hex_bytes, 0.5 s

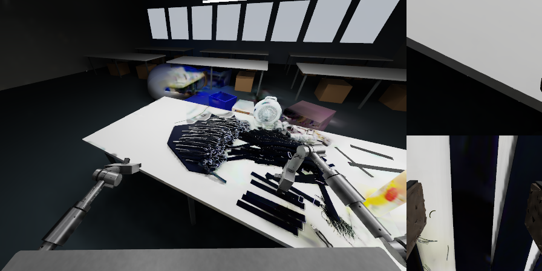R 448 734 455, -1 100 0, 55 0 83, 55. L -451 693 588, 0 67 75, 100 0 0, 78. Base. Camera 801, 0 61 79, 100 0 0

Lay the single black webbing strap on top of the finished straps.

80D7F28E68037FD808505800800800800800800007800800800
